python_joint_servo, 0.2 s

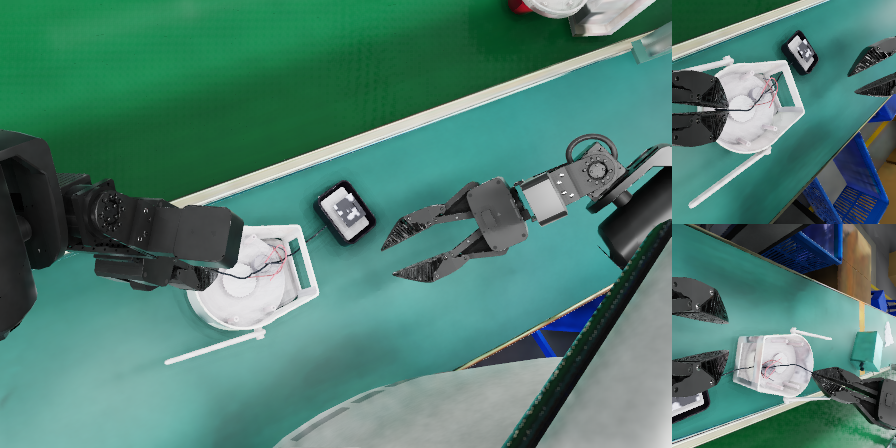R joints 43 -43 -12 -117 -1 -10 72, 166 -206 136, -3 77 -64, 100 4 -1, 29. L joints -78 44 -116 -114 27 15 -38, 241 9 117, -33 -51 -80, -84 55 0, 1. Camera 203 130 849, 4 -37 -93, -39 -86 32
right.servo_j([0.757, -0.756, -0.212, -2.046, -0.016, -0.182, 1.254])
right.gripper.move(0.029)
left.servo_j([-1.361, 0.773, -2.024, -1.983, 0.470, 0.264, -0.664])
left.gripper.move(0.001)

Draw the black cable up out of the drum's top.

right.servo_j([0.757, -0.757, -0.212, -2.046, -0.017, -0.182, 1.255])
right.gripper.move(0.030)
left.servo_j([-1.344, 0.841, -2.028, -1.897, 0.462, 0.100, -0.714])
left.gripper.move(0.000)
